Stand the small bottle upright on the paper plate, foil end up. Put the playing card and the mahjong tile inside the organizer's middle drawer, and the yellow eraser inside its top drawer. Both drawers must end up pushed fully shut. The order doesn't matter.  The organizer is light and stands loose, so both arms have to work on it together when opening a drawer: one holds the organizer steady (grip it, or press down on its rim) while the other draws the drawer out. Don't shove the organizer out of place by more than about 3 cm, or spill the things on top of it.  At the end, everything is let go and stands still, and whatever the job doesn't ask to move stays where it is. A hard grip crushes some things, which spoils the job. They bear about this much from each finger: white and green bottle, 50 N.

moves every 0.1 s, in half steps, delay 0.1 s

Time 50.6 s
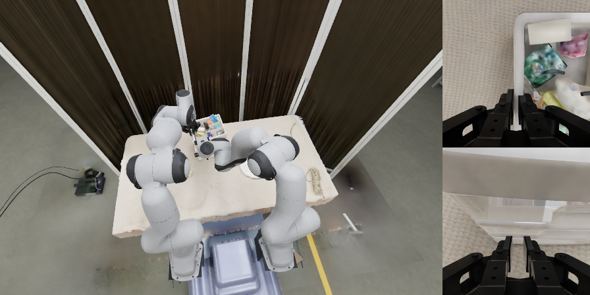C556 R463793434484587547595500532018e546671353 L447762452499600501594500533005e440663338

R511434465507500504540 L503500497
R506424489510500503540 L503500497
R505440504507502504540 L503500497
R508460509504502501536 L503500497
R507478511502502501528 L503500497
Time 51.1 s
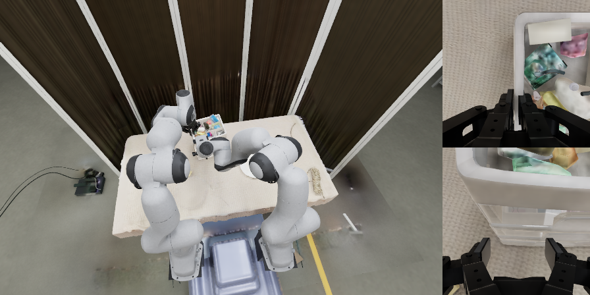C556 R461785434482585550594500533061e546668350 L447762452499600501594500533005e440663337

R509488505500500500519
R507494504500500497510
R506498502
R503500505
R502500507
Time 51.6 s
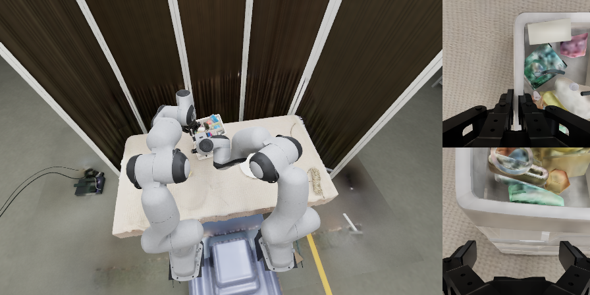C556 R461783437482585550594500533085e547668350 L447762452499600500594500533005e440663337

R502502507
R503500503
hold
R504496498
R505494497
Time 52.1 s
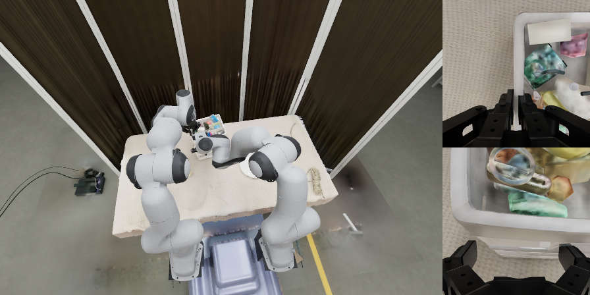C556 R461783439483585550594500533084e546669351 L447762452499600500594500533005e440663337

R505494497
R505494497
R505494497
R505494497
R505494497
R505494497
R505494497
R505494497
R505494497
R505494497502500501460
R504494498502500501460
R501494498502500501460
R496498499500500503460
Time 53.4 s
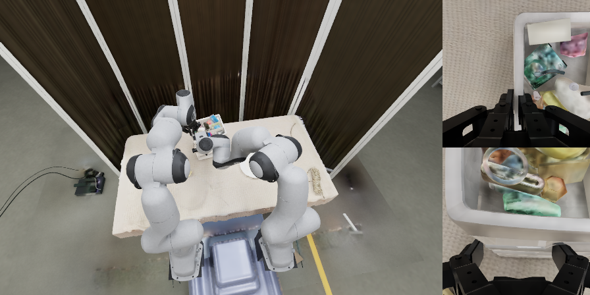C556 R462783438483585550595499533067e547669351 L447762452500600500594500533005e440663337

R496502502500500500460
R496502505502500501460
R505502481502500501460
R513502456
R522502430
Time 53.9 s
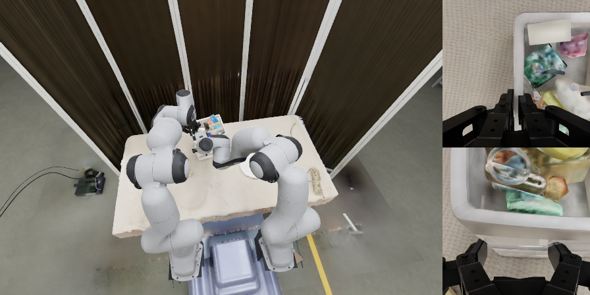C556 R462783437483585550595500533063e547668350 L447762451500600500594501533005e440663337

R528502409 L499500504
R525500420 L499500504
R527500421 L499500504
R523500428 L498500506
R521500434 L498500506
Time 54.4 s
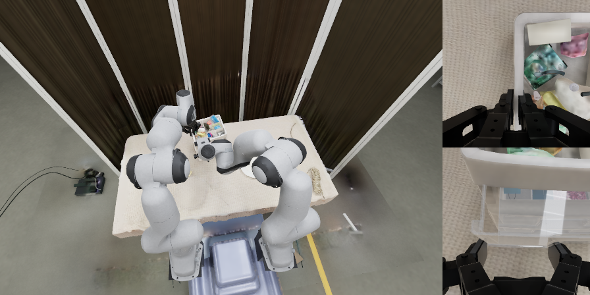C556 R465783427484585550595499532063e548664344 L447762451500600499595501533005e440663337

R519500440 L498500506
R514500455 L498500506
R512500461 L498500506
R511500465 L498500506
R511500468 L498500506
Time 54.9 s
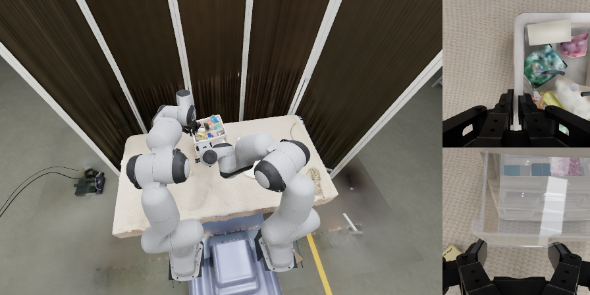C556 R468783420484585550595499532063e549661339 L447762451500600499595501532005e440663337

R511500468 L498500506
R510500469 L499500504
R510500469 L499500504
R509500471 L499500504
R506500477 L499500504
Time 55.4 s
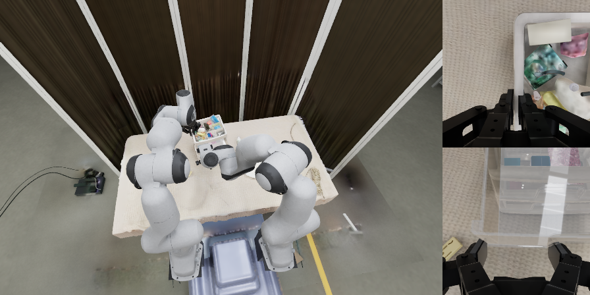C556 R469783416484585550595499532063e550660336 L447762451500600499595500532005e440663337

R504500483 L499500504
R504500485 L499500504
R505500488
R503500490
R503500490
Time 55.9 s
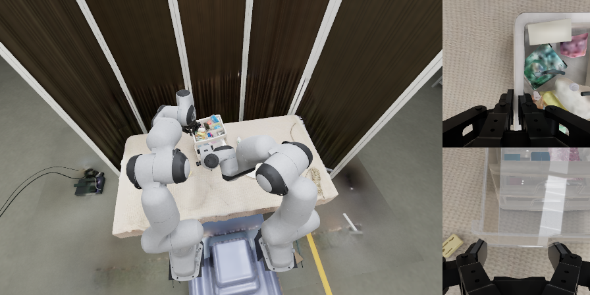C556 R469783415483585550595500532063e550659335 L447762452500600500595500532005e440663337

R501500493
R499500494
hold
hold
hold
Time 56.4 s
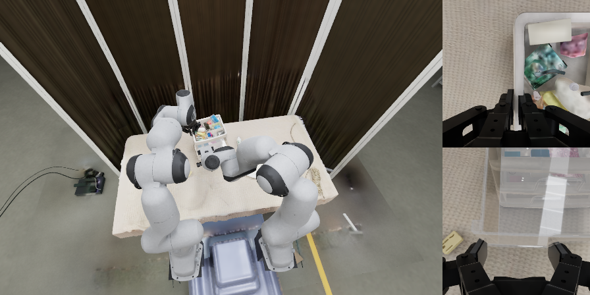C556 R470783413483585551595500532063e550659334 L447762452500600500595500532005e440663337

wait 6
R496500502499500502522 L500500500500500500522
R496500502499500502522 L500500500500500500522
R496500502499500502522 L498500499500500500520
R500500503498502499515 L499504492497500500512
R513500482498504499506 L500506490
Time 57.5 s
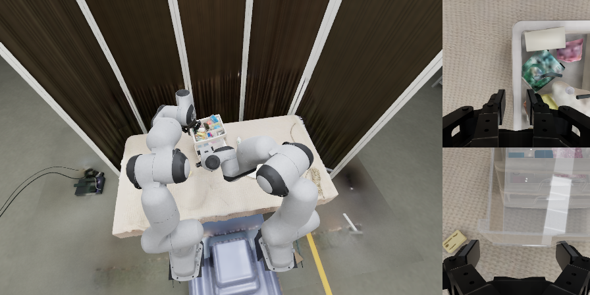C556 R469782413482585550594501534082e550659334 L447761453500600502594499533025e440663337

R520498457 L502506491
R503508440493518496500 L502478491
R482516428487532497500 L502452491
R463524438484542494484 L499422492
R451530452482546493484 L496398492
